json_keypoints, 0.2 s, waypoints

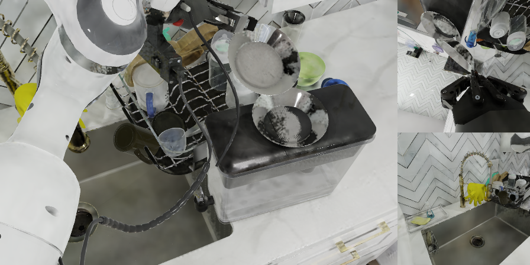R 770 180 394, 62 -58 -52, 52 81 -29, 3. Camera 259 7 832, 51 27 -82, 46 -89 -1
{"arm": {"points": [695.5, 249.9, 455.9, 764.4, 170.5, 396.8, 776.4, 189.3, 390.2]}}

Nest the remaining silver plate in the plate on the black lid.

{"arm": {"points": [676.1, 226.4, 417.8, 746.3, 142.6, 367.2, 754.9, 158.3, 357.3]}}
